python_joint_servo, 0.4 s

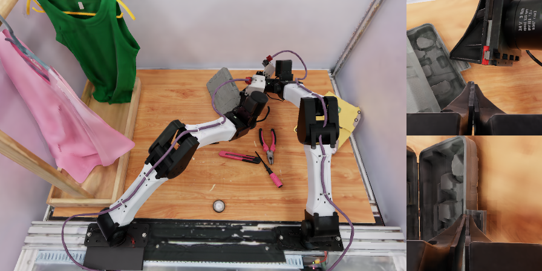R joints 4 147 112 -6 -44 25, 587 -136 34, 50 72 -47, 23 -64 -73, 3. L joints -51 146 114 13 -38 -11, 501 -146 94, 95 -17 -26, -18 -98 -1, 0. Camera -118 11 854, 51 3 -86, 2 -100 -2
right.servo_j([0.070, 2.563, 1.962, -0.105, -0.760, 0.444])
right.gripper.move(0.003)
left.servo_j([-0.890, 2.548, 1.991, 0.231, -0.670, -0.194])
left.gripper.move(0.000)

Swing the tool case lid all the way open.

right.servo_j([0.071, 2.578, 1.963, -0.127, -0.745, 0.436])
left.servo_j([-0.889, 2.522, 1.965, 0.205, -0.734, -0.229])
